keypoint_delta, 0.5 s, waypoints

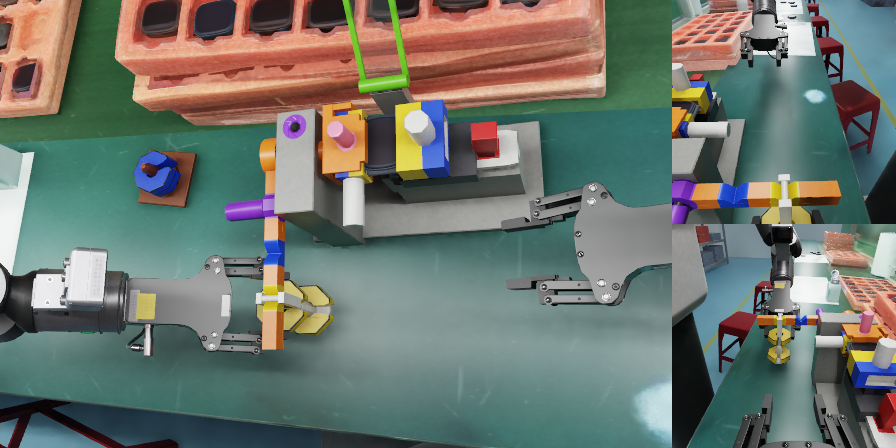R -34 536 102, -98 21 -2, -2 0 100, 39. L -277 596 77, 85 52 0, 0 0 -100, 50. Camera 696, -33 92 24, 94 34 0

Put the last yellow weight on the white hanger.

R500500500501500496500500505 L514512501499499519500499479
